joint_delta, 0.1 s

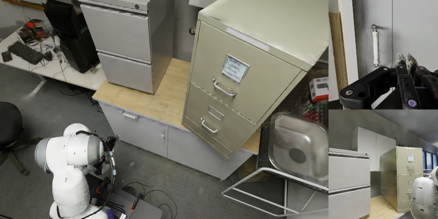R joints 4 21 30 -156 -139 110 77, 468 183 -74, 92 -6 -38, -38 3 -93, 0. Camera 97 -355 1103, 51 24 -83, 42 -91 0

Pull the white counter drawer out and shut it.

R497509493518492509491540
